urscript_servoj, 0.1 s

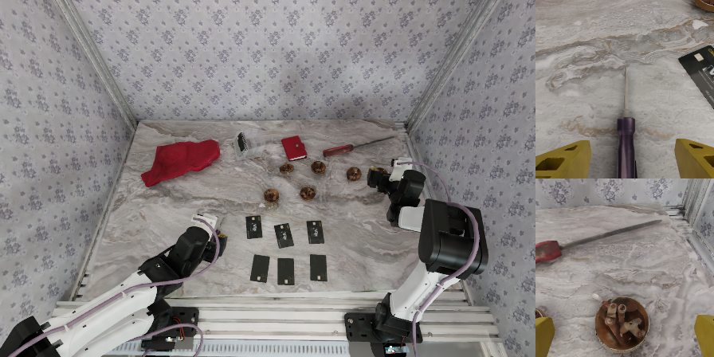R joints -13 106 42 41 -7 -3, 469 -392 76, 92 -9 -39, -9 -100 1, 88. L joints -40 49 15 -8 -17 -14, 231 183 67, 73 -21 -65, -28 -96 -1, 53. Camera -82 12 868, 54 1 -84, 3 -100 1
servoj([-0.2321, 1.8529, 0.7376, 0.7142, -0.1217, -0.0518]) # right
rq_move(14) # right
servoj([-0.6942, 0.8610, 0.2621, -0.1422, -0.2916, -0.2502]) # left
rq_move(110) # left

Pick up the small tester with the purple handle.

servoj([-0.2308, 1.8753, 0.7437, 0.7319, -0.1221, -0.0464]) # right
rq_move(35) # right
servoj([-0.6776, 0.8704, 0.2477, -0.1150, -0.2675, -0.2410]) # left
rq_move(128) # left
